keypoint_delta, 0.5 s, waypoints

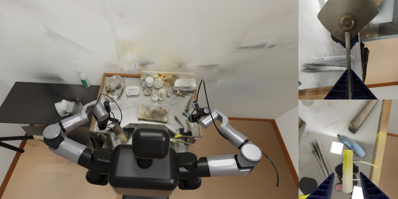R 350 1062 484, -8 88 47, 98 -1 18, 45. L -310 1116 433, -5 100 0, -14 0 -99, 6. Camera 1169, 2 86 52, 100 -2 0

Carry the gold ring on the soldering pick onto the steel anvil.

R500500501496500498505501498 L546489566540500503538500490
